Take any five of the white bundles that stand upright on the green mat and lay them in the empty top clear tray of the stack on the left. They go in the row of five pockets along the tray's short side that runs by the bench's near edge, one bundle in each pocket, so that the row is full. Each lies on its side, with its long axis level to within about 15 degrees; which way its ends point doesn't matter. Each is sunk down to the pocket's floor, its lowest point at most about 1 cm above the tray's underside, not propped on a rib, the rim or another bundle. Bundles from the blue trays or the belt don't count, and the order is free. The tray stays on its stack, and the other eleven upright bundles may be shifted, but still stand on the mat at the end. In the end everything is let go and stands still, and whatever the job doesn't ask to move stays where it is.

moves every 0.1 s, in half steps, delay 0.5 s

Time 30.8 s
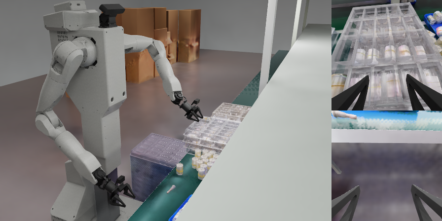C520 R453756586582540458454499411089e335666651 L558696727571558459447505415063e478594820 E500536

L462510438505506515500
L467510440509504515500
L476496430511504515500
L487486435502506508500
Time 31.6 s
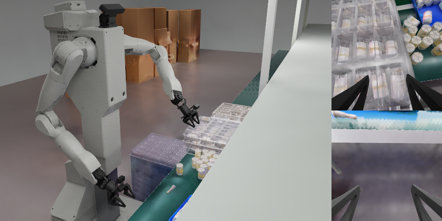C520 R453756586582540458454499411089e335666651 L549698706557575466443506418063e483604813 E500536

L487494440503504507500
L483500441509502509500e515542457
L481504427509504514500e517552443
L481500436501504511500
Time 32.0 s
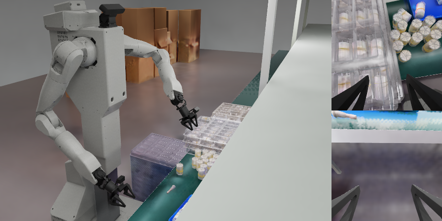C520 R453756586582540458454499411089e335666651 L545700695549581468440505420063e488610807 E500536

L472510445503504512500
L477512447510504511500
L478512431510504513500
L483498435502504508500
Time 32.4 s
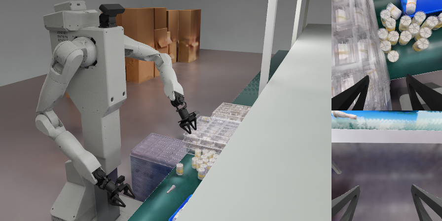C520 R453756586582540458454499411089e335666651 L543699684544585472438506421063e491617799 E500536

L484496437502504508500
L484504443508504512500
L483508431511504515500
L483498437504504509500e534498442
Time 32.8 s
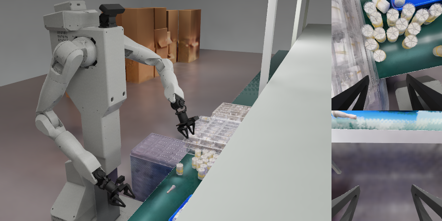C520 R453756586582540458454499411089e335666651 L537705674534591477436505423063e494624789 E500536

L482496438502504508500e538490440
L491496440506502508500
L499496428509502509500
L488494437503504507500e534486435
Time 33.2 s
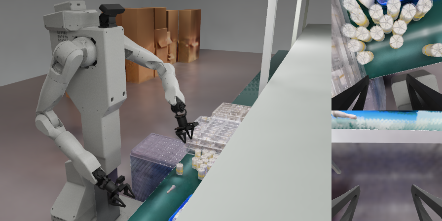C520 R453756586581540458454499411089e335666651 L533707664526595482434504425063e498629778 E500536

L477498438502504510500e537478434
L490498441507502510500
L502494426509502509500
L493488435503504505500e540460426
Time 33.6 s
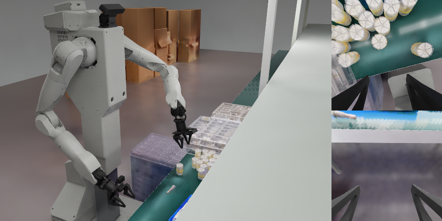C520 R453756586581540458454499411089e335666651 L529710654519597488432504426063e504630766 E500536

L491496449500504504500e527470441
L503504461502500504500
L508514470
L494516474502502504500
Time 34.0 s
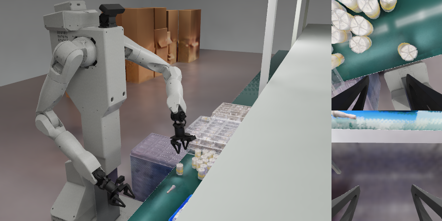C520 R453756586581540458454499411089e335666651 L524714644509599493431501428063e509629752 E500536

L485512478503502505500e505494469
L489510481e506490471
L500502482
L510488480497500499500
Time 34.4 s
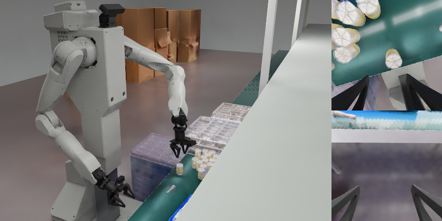C520 R453756586581540458454499411089e335666651 L523716636507600495430501429063e513626741 E500536

L509494487
L507502492
L506506495
L503504496
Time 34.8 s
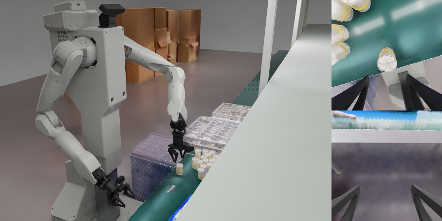C520 R453756586581540458454499411089e335666651 L518721634503600497428500430063e513626736 E500536

hold
L498496496
L500494496
L502494495
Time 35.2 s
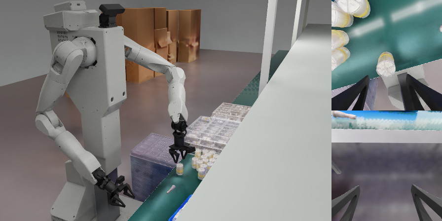C520 R453756586581540458454499411089e335666651 L520721632503600496429500430063e513626735 E500536

L501494497
L501496497
hold
hold
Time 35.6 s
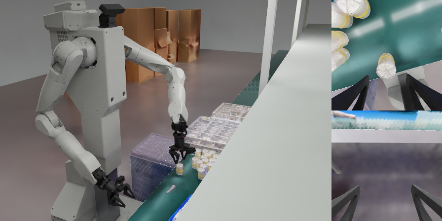C520 R453756586581540458454499411089e335666651 L520722632503600496428499430063e513627734 E500536

L502496499
L502496499
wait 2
L502510504
L503524505
L500534509
L494536507
L493532503
L495522503
L496514502e487516500
L498514501e487516500
L494520505
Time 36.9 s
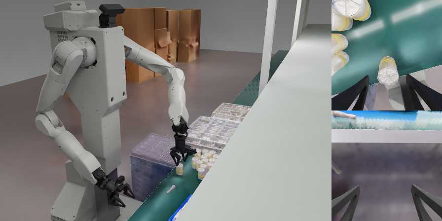C520 R453756586581540458454499411089e335666651 L521727632503600496428499430063e512628734 E500536

L494518505
L495514503501500502493
L496512502500500500493
L496508502502500499468
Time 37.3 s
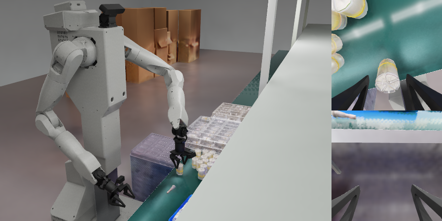C520 R453756586581540458454499411089e335666651 L521730632504600495429499430063e510631733 E500536

L495504504503500501472
L495502503501500502485
L496500502500500500489
L497500504500500500489
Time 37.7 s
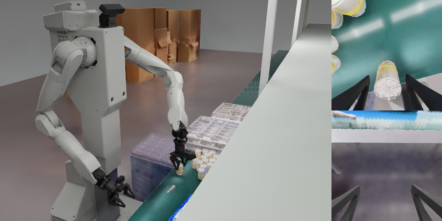C520 R453756586581540458454499411089e335666651 L521732632503600495429499430056e509632733 E500536

L497500504500500500489
L500502504
L499502503
L496500502
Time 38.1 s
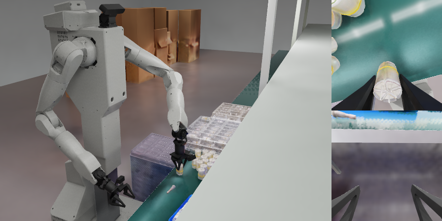C520 R453756586581540458454499411089e335666651 L521733632504600496429500430040e509632733 E500536

L496500502
hold
L503484501498498496490
L506470499495498494490
L513440500490496487490
L523420502487494482490
L537406531482494475490
L551402560479492470490
L550424582483492475490e496470622
L547444589486492480490e486476615
L540458583488492484490
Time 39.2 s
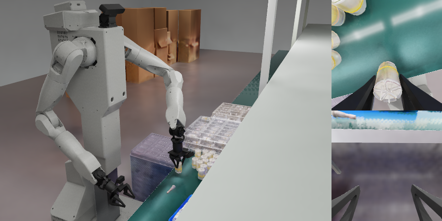C520 R453756586581540458454499411089e335666651 L519726633510599491430500429040e510631739 E500536

L521478559495496489490
L520474550493496490490
L522462547490496487490
L528456564489496485490e472480582
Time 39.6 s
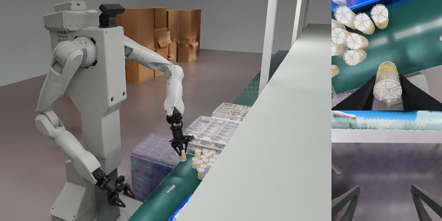C520 R453756586581540458454499411089e335666651 L528711643527594479433503426040e510625755 E500536

L531470556494494487490e475486563
L526478559493494490490
L518474556490498489490
L525458563488496484490
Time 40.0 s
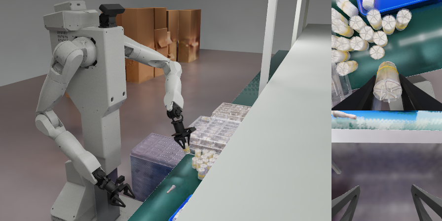C520 R453756586581540458454499411089e335666651 L529707653534590473435502424040e507622770 E500536

L529468557494494487490
L527472556495494489490
L525464552491496486490
L525460563489496485490e460470565
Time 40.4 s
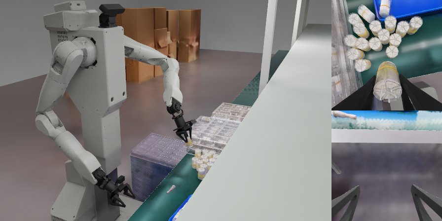C520 R453756586581540458454499411089e335666651 L534702664542585468436502423040e503618782 E500536

L526472559495496489490e467476551
L525480561495494489490
L522478560491496486490
L528466564488496484490
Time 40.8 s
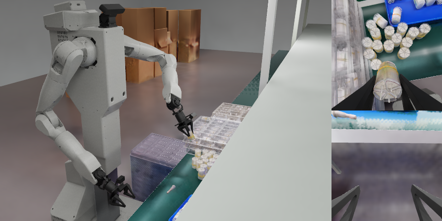C520 R453756586582540458454499411089e335666651 L538697674550579465439503420040e498613793 E500536

L526476559494494487490
L526480559494496487490
L527480558491498486490
L530480572491496485490
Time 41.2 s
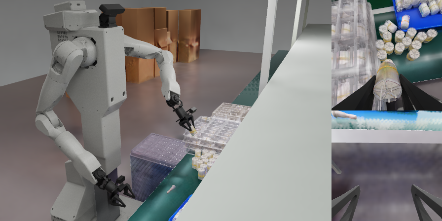C520 R453756586582540458454499411089e335666651 L542693685557573462441503419040e493608803 E500536

L527484562495494489490
L526488561495494489490
L530486559491496485490
L531486571490496483490
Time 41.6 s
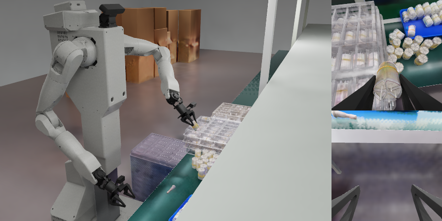C520 R453756586582540458454499411089e335666650 L546689695563565458443502418040e487602811 E500536

L525494563496494491490
L529492562495494489490
L530486559491496485490
L532486569490496483490
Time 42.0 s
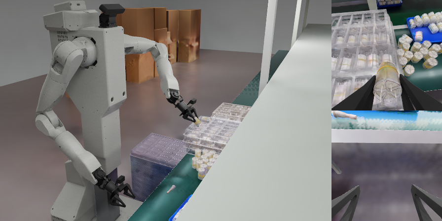C520 R453756586582540458454499411089e335666650 L550687706570556456445502416040e482597816 E500536

L526494561498494490490
L526492561497494488490
L529486557491498485490
L531486565489498485490
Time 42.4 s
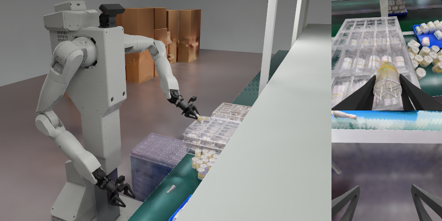C520 R453756586582540458454499411089e335666650 L555686718576547454448501415040e478593820 E500536

L526494561496494491490
L523502549496494491490
L520508533496498491490
L514514524495498494490
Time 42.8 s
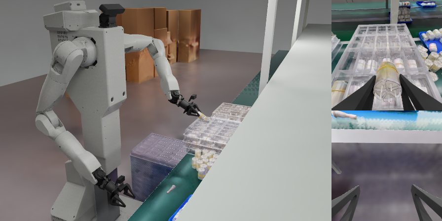C520 R453756586582540458454499411089e335666650 L559686729580537453450500414040e476590822 E500536

L512512521496498495490
L513506514496498495490
L514502511497500495490
L511502508497500495490
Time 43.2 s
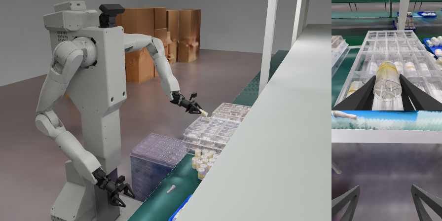C520 R453756586582540458454499411089e335666650 L563687740584531455452500412040e474589823 E500536

L508498503e494510501
L505502497e496512500
L501510497
L494522501
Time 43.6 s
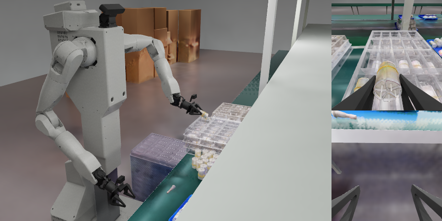C520 R453756586582540458454499411089e335666650 L565690744585528455453500412040e475591823 E500536

L497516499
L506498493
L507490492
L508488494
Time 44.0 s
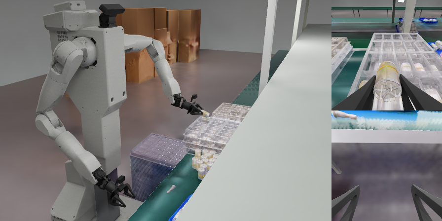C520 R453756586582540458454499411089e335666650 L566690745586525455454500411040e474593822 E500536

L510488493
L510488493
L506492495
L504494498
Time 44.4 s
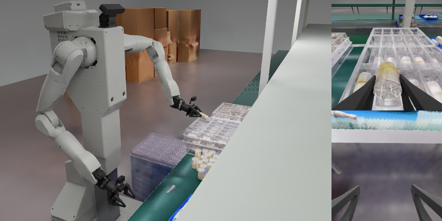C520 R453756586582540458454499411089e335666650 L564694746585527455453500411040e474594822 E500536

L502494499
L503496501
L502496499
L502496499
L502496499
hold
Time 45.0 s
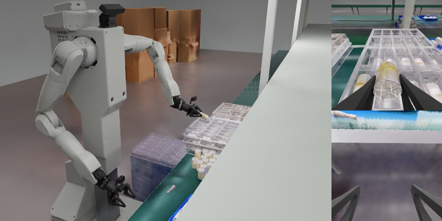C520 R453756586582540458454499411089e335666650 L565693745585526455453500412040e475594822 E500536

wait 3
L504506498
L507512497
L506518495
L501518493
L498518496
L497518499
L498516501
L496516502
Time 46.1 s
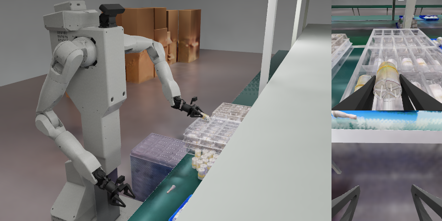C520 R453756586582540458454499411089e335666650 L566695745585526455453500411040e475596821 E500536

L494514501
L492514502
L494510501499500503518
L495506503499500503518
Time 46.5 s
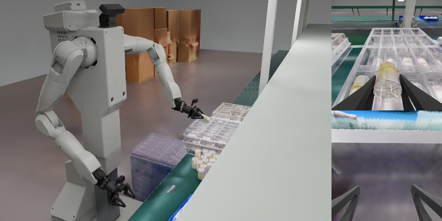C520 R453756586582540458454499411089e335666650 L568697744586525455454500411040e476598820 E500536

L495504503501500502514
L495504503
L495504503
L495504503
